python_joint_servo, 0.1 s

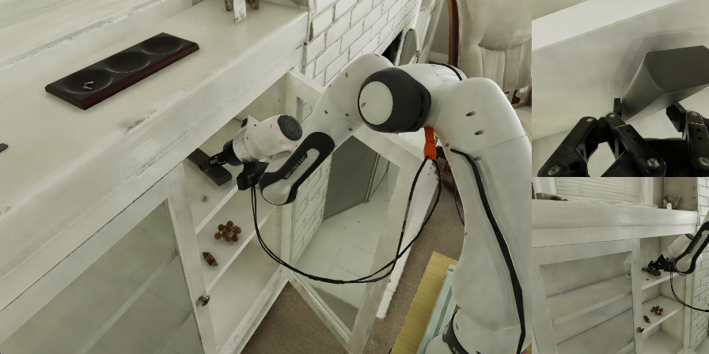R joints -34 50 16 -102 -38 200 28, 773 -153 334, 76 5 -65, 13 96 24, 52. Camera 144 496 1088, 41 -62 -67, -83 -55 0
arm.servo_j([-0.588, 0.869, 0.283, -1.788, -0.670, 3.484, 0.496])
arm.gripper.move(0.052)

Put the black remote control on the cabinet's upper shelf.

arm.servo_j([-0.580, 0.878, 0.270, -1.793, -0.658, 3.503, 0.498])
arm.gripper.move(0.013)
